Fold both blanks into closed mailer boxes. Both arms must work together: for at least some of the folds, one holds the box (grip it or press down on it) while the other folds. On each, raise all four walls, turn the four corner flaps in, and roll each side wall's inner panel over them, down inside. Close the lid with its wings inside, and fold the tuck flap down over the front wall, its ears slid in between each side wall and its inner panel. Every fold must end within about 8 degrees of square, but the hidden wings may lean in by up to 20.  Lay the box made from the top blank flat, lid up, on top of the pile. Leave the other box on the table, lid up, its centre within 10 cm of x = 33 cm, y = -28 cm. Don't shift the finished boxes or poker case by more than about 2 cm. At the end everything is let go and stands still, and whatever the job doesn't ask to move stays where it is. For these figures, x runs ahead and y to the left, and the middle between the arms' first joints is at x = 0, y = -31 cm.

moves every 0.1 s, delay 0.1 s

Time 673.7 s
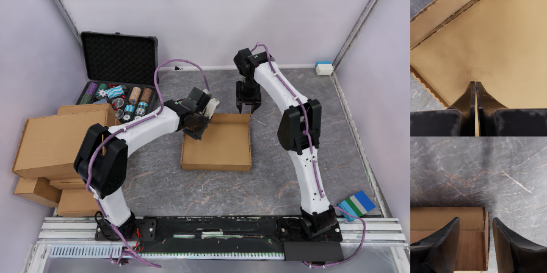C560 R534693388501599516600500496041 L488693360525590536581501442000

L504493500503501497500
L502493501503500498500
L501495501
hold
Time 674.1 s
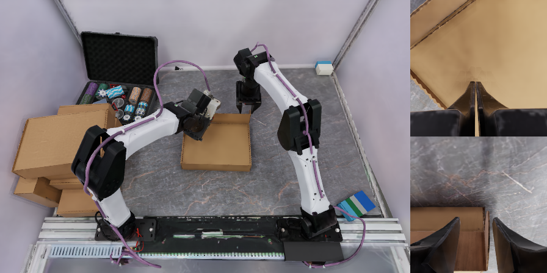C560 R534693388501599516600500496041 L489692360528588539581500441000

L500502500
L499502499
L499502499
L499502499
L499502500
L499502500
L499502500
L499502500
L499502500
L499502500
L499502499
L499502499
L499502499
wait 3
R499500500
hold
R498500500
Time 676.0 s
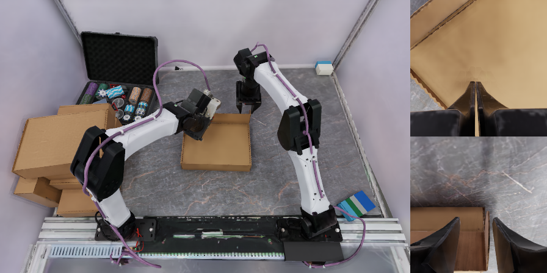C560 R534693388501599517600500496041 L489692360528588539580500441000

hold
R498500499
R498500499
R498500499
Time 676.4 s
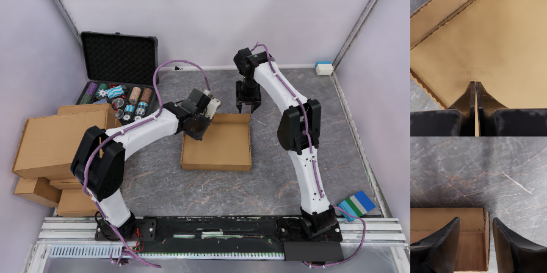C560 R534693388501599517600500496041 L489692360528588539580500441000

R497500499
R497501498
R497501498
R497501498
